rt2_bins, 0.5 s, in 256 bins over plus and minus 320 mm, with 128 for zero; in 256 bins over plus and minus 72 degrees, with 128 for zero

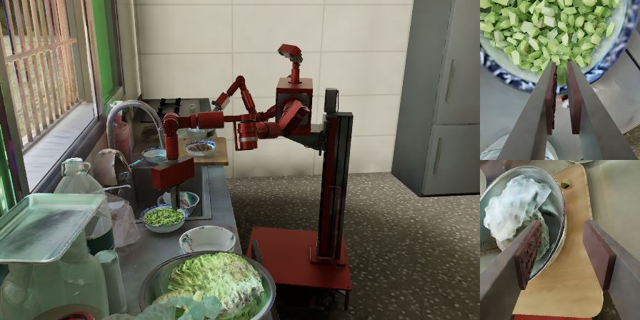R 565 -344 143, 57 37 -73, 10 -92 -39, 35. L 445 760 102, 0 0 -100, -50 -87 0, 8. Base. Head 31 46. Camera 8 2093 784, 14 -93 -34, -99 -15 0

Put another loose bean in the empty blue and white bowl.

0 128 128 128 128 128 128 162 128 119 132 128 128 133 244 128 128 128 128 128
